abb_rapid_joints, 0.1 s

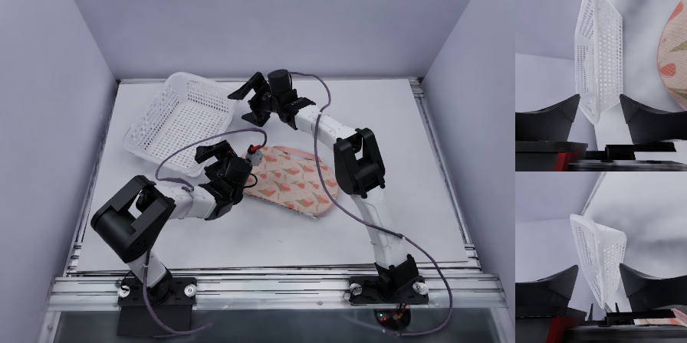R joints 29 143 120 -5 -17 72, 546 96 120, 58 67 -47, -20 -45 -87, 87. L joints -43 95 38 27 -52 42, 358 179 107, 92 23 -33, -20 -44 -88, 86. Camera -167 42 954, 49 0 -87, -1 -100 0
T_ROB_R: MoveAbsJ [28.7,143.2,120.4,-5.5,-16.9,71.5], vmax, fine, tool0;
T_ROB_R: g_MoveTo 86.6;
T_ROB_L: MoveAbsJ [-42.9,94.9,37.8,26.6,-51.8,42.5], vmax, fine, tool0;
T_ROB_L: g_MoveTo 86.5;

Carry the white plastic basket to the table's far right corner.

T_ROB_R: MoveAbsJ [30.2,147.7,124.6,-6.8,-16.0,71.8], vmax, fine, tool0;
T_ROB_R: g_MoveTo 73.2;
T_ROB_L: MoveAbsJ [-40.5,96.4,35.3,32.6,-49.7,45.4], vmax, fine, tool0;
T_ROB_L: g_MoveTo 72.7;
